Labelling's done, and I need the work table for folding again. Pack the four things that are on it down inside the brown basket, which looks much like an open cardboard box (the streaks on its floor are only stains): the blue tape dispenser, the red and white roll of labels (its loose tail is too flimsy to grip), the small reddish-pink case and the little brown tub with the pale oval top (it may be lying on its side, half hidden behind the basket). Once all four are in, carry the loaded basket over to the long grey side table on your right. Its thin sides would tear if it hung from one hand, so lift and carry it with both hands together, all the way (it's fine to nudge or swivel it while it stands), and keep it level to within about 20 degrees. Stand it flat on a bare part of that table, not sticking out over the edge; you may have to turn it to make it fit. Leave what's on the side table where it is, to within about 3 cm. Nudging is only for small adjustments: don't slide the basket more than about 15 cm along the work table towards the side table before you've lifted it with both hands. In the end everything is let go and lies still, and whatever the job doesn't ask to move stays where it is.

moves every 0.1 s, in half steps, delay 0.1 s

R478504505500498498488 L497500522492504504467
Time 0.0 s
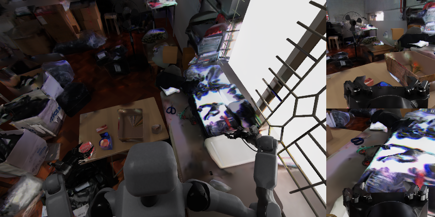C551 R611753400455559567582499557088e614726266 L361754376527526593596501471088e379755228

R454508510498494494488 L492500546486508509467
R438510511496490494492 L491496558483510513477
R439508513498490492500 L489502559479512515493e402412553
R441510513498490492500 L489504559477514515500e399388559
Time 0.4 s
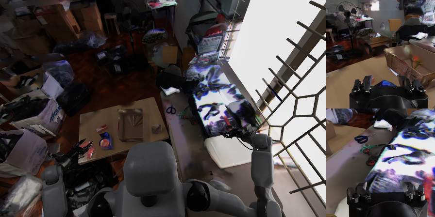C551 R603754402454561565580496560077e614725267 L360753384531537588594504466057e367748236

R438510511496490492500e511468512 L489512555473514517500
R438508511496488492500e513462515 L486520553471516517500
R440512509496488492500 L489516555473518517500
R442512511496488492500 L484522553471518517500
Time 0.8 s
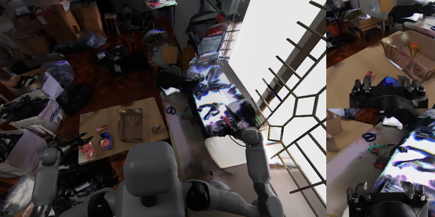C551 R592756404454565560575493565077e616720270 L358755396535556575588507454056e350723252

R440514509496488490500 L484526551469518517500e465312616
R440512511496486490500 L480534547469518517500
R440514509496486492500 L482544543469520517500
R442514511496486492500 L478550537467520518500e537378656
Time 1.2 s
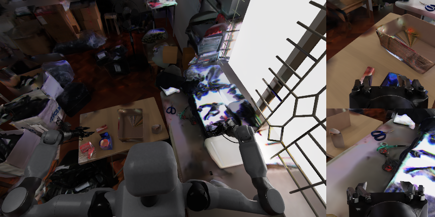C551 R580758407453570554569490572077e618715276 L358759407538573557580506440056e344691276

R440514509494486492500e508456540 L480550539469520515500e549416658
R440512509496484490500 L478552537483516513500
R442512509496484490500 L478554537496510510500
R442512509496484492500 L484552535502510508500
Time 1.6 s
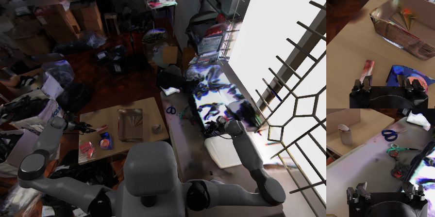C551 R569760409452574547560489579077e619707285 L355768415537584539570503429056e351676302

R442514509496484490500 L492546538504510506500
R444514509494484490500 L492546538504510504500
R442514509494484492500 L490548537502510506500
R446514511496484492500 L490548537502508506500
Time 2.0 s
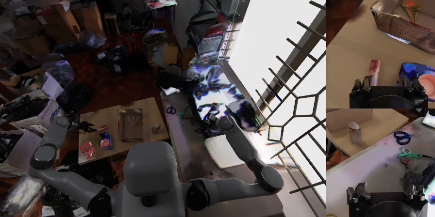C551 R557762412452578539550488586077e618699295 L353777422536585539564508424056e355680313

R446514511496484492500 L492546538504508504500
R446514511496484492500 L490548537502506504500
R446514511494484492500 L490548537502506504500
R446514511494484492500 L495528522
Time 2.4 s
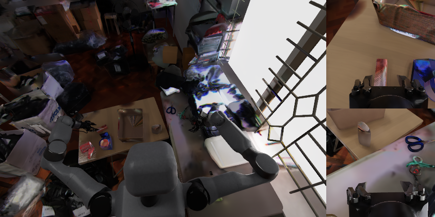C551 R545764414452582531539488591077e615691307 L352786430536585539559511420056e359687323

R446514511496484494500 L494510506
R446514511496484494500 L498498502
R449512512496484494500
R445510513496484494500
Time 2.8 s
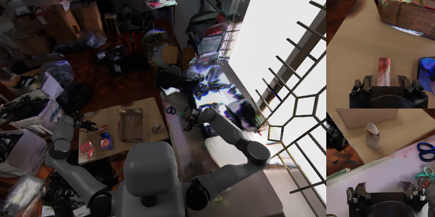C551 R534767416453585523528490596077e609684320 L351789432536585539558512420056e361690327

R447510513494486494500e457466560
R445510513496484496500e455468560
R451510514496484494500
R451512512496486494500
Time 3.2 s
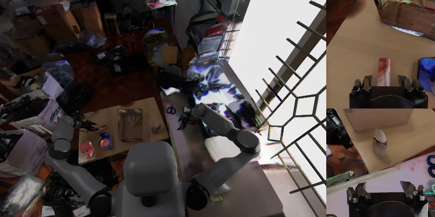C551 R522768419454587515516492598077e601678332 L351789432536585539558512420056e361690327

R447512513496486496500
R447512513496486498500
R445512515496486496500
R445510513496486496500
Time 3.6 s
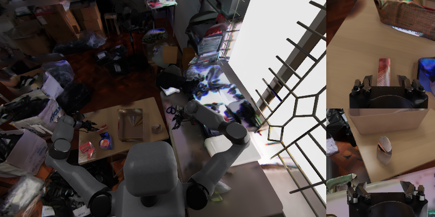C551 R511771421455589507505495600077e591676343 L352789432536585539558512420056e361690327

R445508515496486498500
R447510515496488498500
R447512515496490498500
R468506509498494500500
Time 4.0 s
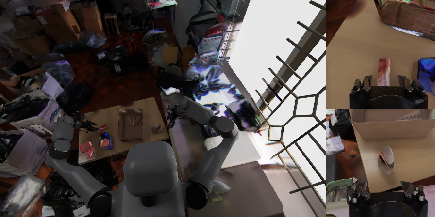C551 R500773423457590500495498600077e581676352 L352789432536585539558512420056e361690327

R474506509500494500500
R468506509498494498500
R462506506498494498500
R478502505
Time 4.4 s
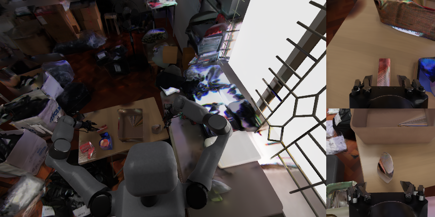C551 R493774425458591497491499600077e574677356 L352789432536585539558512420056e361690327

R486504505498498500500
R482504503498496500500
R480504503
R484502503500498500500
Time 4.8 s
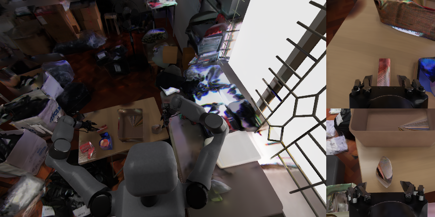C551 R490774426458591495489500599077e570678359 L352789432536585539558512420056e361690327

R484502503498496500500
R482502503
R484504505
R490502502
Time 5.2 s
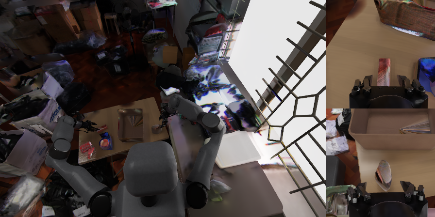C551 R487775427458591494487500599077e567678360 L352789432536585539558512420056e361690327

R496502500
hold
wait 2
R490518498
R482534499
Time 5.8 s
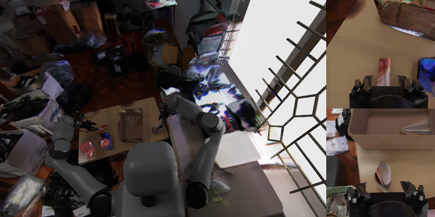C551 R486775427458591494487500599077e566679361 L352789432536585539558512420056e361691327

R478544495 L510520510
R480544497 L519540519
R480542497 L527554521
R480542497 L523554523
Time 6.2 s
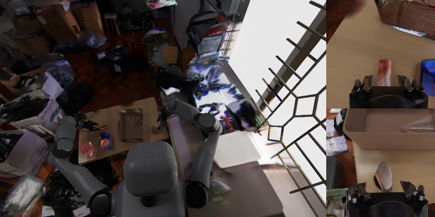C551 R482784427458591494487500599077e564683363 L354794434536585539558512420056e363694329

R480536497 L519548521
R484532497 L515542517
R490516498500500500460 L506524510500500500460
R496506500500502500460 L502508504500500500460
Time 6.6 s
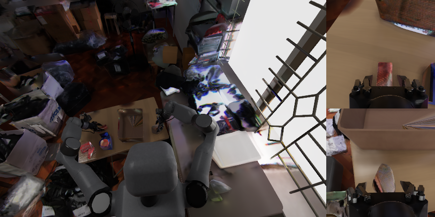C551 R479791426458591494487501599071e561686365 L358802438536585539558512420051e366700334

R498500502500502500460 L500500502500500500460
R500500500500500500460 L500500500500500500465
R500500498500500500460 L500500500500500500465
R500500498500500500460 L502500500500500500465
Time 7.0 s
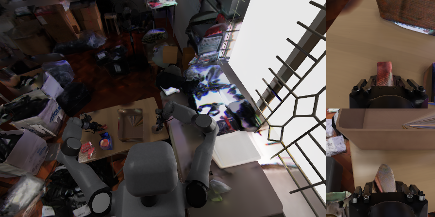C551 R478791426458591494488501599048e561686365 L358803438536585539558512420035e366700335

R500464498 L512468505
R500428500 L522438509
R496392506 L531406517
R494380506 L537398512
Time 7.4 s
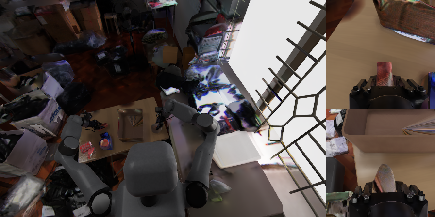C551 R479783425459591493488502599048e562682364 L361795440536585539559512420035e366695333

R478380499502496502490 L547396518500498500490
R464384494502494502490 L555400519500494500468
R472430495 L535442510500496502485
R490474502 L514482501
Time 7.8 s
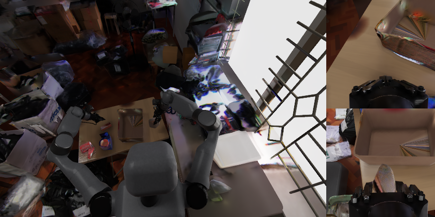C551 R474761424458590493485501599048e561673361 L370775444535584540561512422000e366682330

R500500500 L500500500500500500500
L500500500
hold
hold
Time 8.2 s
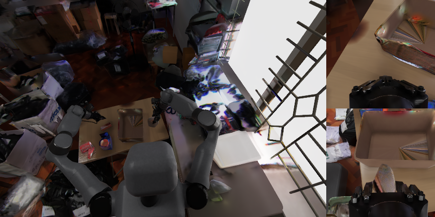C551 R473759424458591493485501599048e560671361 L371774444535584541561512422000e366681330

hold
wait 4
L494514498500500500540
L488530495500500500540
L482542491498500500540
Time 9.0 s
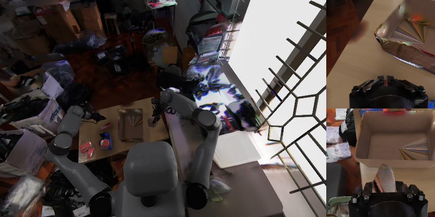C551 R473759424458590493485501599048e560671361 L371775444535584541561513421016e366681330

L482542493498498500529
L484540495498498500517
L488540495500500500508
L488540495
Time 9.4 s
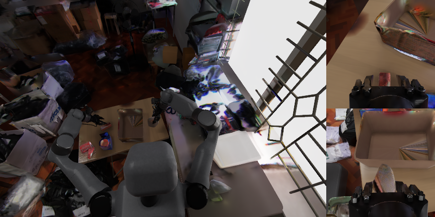C551 R473759424458590493485501599048e560671361 L367783442535584540561512422054e365686331

L488540495
L486546497498498500500
L486552499
L496556506
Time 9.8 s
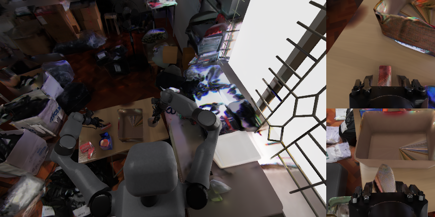C551 R473759424458590493485501599048e560671361 L364792442535585540561512422054e366691333

L500556510
L509548514
L513540513
L510520510500500502460
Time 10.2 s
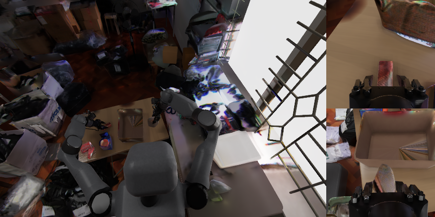C551 R473759424458590493485501599048e560671361 L365801443535585540562512422054e368698336

L504508504500500502460
L500500500500500500460
L500504498498500500465
L500504498498500500465
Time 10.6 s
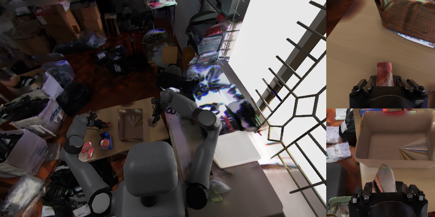C551 R473759424458590493485501599048e560671361 L366803444534585541561512422035e369699337

L500502500500500500465
L514468503
L526436507
L537400516
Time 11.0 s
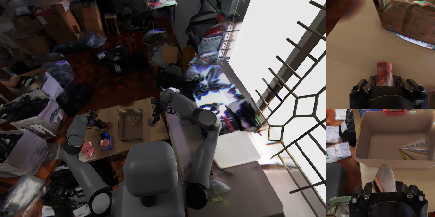C551 R473759424458590493485501599048e560671361 L367800444534585540562512422035e369697337

L539390514
L547388516500498500490
L551392516
L535436510e497470488
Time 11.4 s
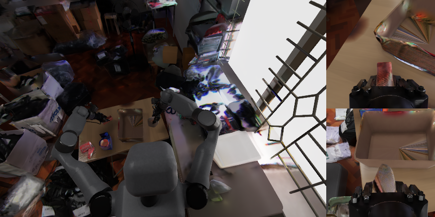C551 R473759424458590493485501599048e560671361 L376779448534585540563512423035e369684334

L514478503e496494492
hold
hold
hold
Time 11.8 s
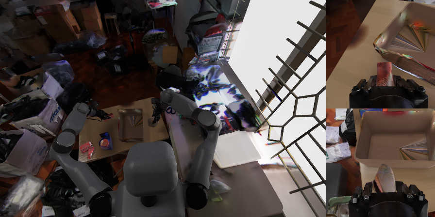C551 R473759424458590493485501599048e560671361 L379773448534585540562512423035e369680333

hold
R482480495 L512474503
R463462490 L528448509500498500490
R445464485500494500490 L545446518502490500490
R443478483500490500490 L555464519502484500490
R443492483500490500490 L563480515500480500490
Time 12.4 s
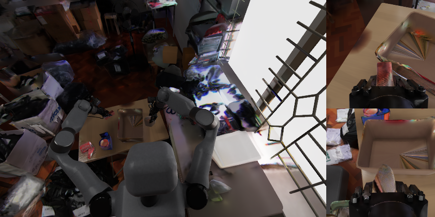C551 R466754422458591492483501599048e556669361 L383766450531585543567512427035e369676332

R441496485500490502490 L565484515500478500490
R441500483500488502490 L567486515500476500490
R441502483500486500490 L565490515500474500490
R441506483500486500490 L567492515500474500490
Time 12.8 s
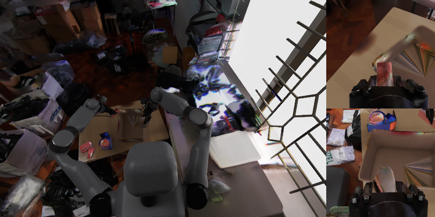C551 R455753419459590489476501597048e548669363 L394764454521585547581512442035e371673332

R441512485500488500490 L567496515500474500490e537472520
R447522484500488500490 L565510515500476498490e545470528
R449528484500488500490 L551520514500476502490
R459538488500490500490 L539534510500478502490
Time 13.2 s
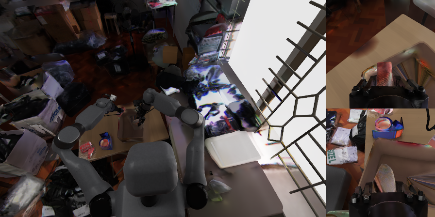C551 R444756415460591486467500594048e539671365 L406764458512585551591511460035e377670336

R463546490500490502490 L544542506498480502490e544496532
R474554491500494502490 L534550504498488500490e548494532
R480558493 L520554505500496504490
R490560494e497550514 L500558502
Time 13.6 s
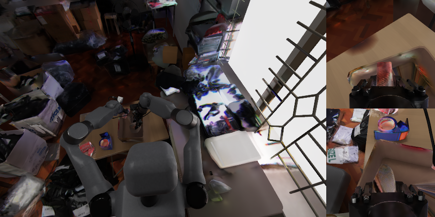C551 R437765414460590484462500593048e534677368 L414772459506585552595511471035e384670342

R494562494e499554514 L504562500
R494558496 L500560502e523514521
R498554498 L498560500e527512521
R498548498 L494556498
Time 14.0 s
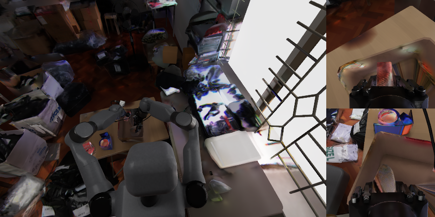C551 R436777413460590484462500593048e533685370 L415784459505585552595512472035e387674346

R498546496 L494556500
R498540498e498540506 L498550500
R500536498e500540504 L500544500
R496524496 L498534502e517512511
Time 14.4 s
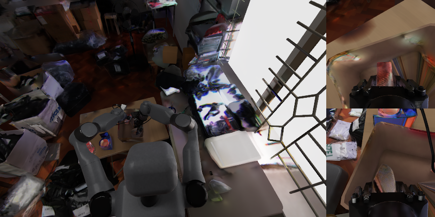C551 R436786413461591484462500592048e533691371 L414795459505585552595512472035e390679349

R498518500 L500530502e517508511
R498510500500500500514 L498524502
R496506498498498500514 L498520500
R496502498500498500512e500516502 L498510500500500500514
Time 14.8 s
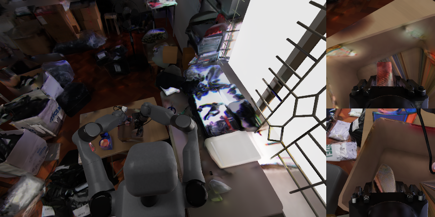C551 R436788413461590484462500593053e533694371 L414800459504585552595512472035e392681350

R498504498e504514502 L500502502500500500513
R498504492 L500500502502500500511
R500504494 L500500502
R500504498
